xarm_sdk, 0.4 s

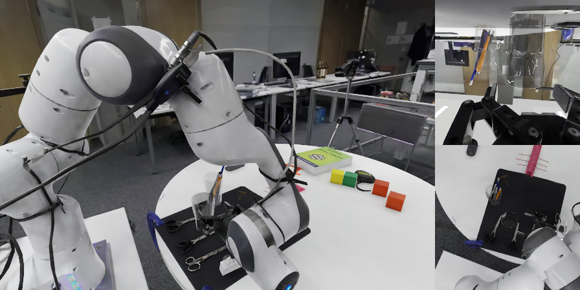R 401 -2 111, 0 100 -9, -100 0 0, 85. Camera 132 -586 579, 42 83 -37, 89 -46 -3
arm.set_servo_cartesian([400.6, -2.0, 111.4, -179.1, 84.6, -89.1])
arm.set_gripper_position(836)

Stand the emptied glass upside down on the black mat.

arm.set_servo_cartesian([396.9, -5.6, 100.3, -181.4, 83.8, -89.4])
arm.set_gripper_position(846)
